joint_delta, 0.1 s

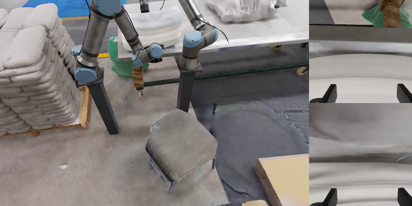R joints -62 -144 -55 -128 114 -343, 513 -112 80, -86 -2 -51, -1 -100 5, 88. L joints -171 -120 -131 1 150 -251, 167 -109 81, 87 -2 -48, 0 100 -4, 87. Camera -989 28 843, 63 -7 -78, -15 -99 -3

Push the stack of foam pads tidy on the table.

R500498510492499500500 L497509500488502495501
